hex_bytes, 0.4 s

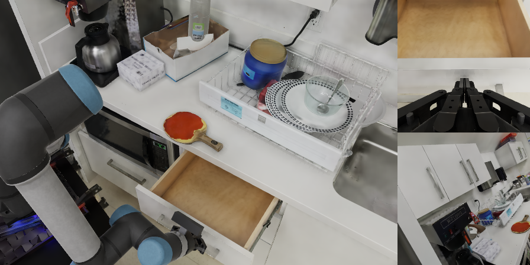R -7 1078 511, 37 77 52, 82 -1 -57, 1. Camera 1016, 0 75 66, 100 0 0

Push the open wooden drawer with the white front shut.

A637FCA5880B9857FCFEB
